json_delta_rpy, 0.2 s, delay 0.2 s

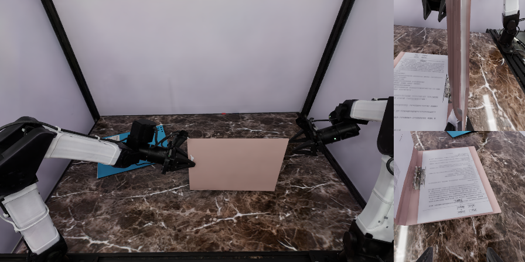R 363 -352 120, 14 82 -56, 98 -18 -1, 54. L 264 33 145, -4 -95 -32, -99 0 12, 8. Camera -185 2 657, 77 1 -64, 0 -100 -2

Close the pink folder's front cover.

{"right": {"grip": 0.57}, "left": {"position": {"x": 18.3, "y": -0.7, "z": -5.6}, "rotation": {"roll": 0.2, "pitch": 7.8, "yaw": -0.1}, "grip": 0.00}}
